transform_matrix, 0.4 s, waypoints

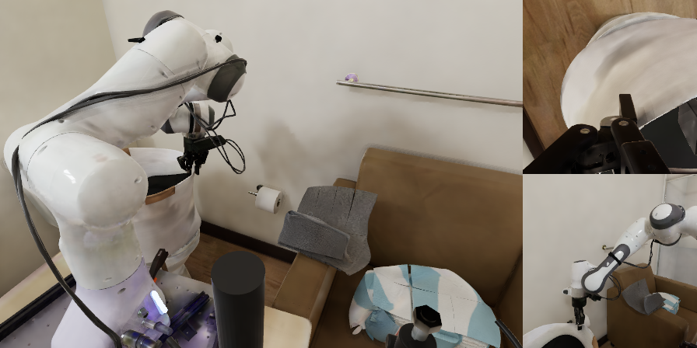R 620 214 -59, -6 10 -99, -93 37 9, 35. Camera -261 -374 571, 81 27 -53, 32 -95 0
matrix: -0.373 -0.926 -0.060 0.620 -0.925 0.366 0.099 0.214 -0.069 0.093 -0.993 -0.059; gripper: 0.035

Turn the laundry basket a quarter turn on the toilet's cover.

matrix: -0.223 -0.972 -0.076 0.628 -0.972 0.216 0.088 0.235 -0.069 0.093 -0.993 -0.065
